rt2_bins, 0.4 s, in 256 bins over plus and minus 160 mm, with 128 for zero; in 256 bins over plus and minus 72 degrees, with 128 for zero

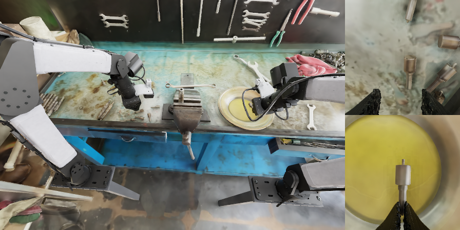R 304 -315 49, 36 7 -93, 20 -98 1, 6. L 306 214 49, 8 -4 -100, -92 -38 -6, 41. Camera -87 2 563, 56 6 -83, 7 -100 -3

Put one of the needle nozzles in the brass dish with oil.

0 128 128 118 128 128 128 255 128 128 128 128 128 128 140
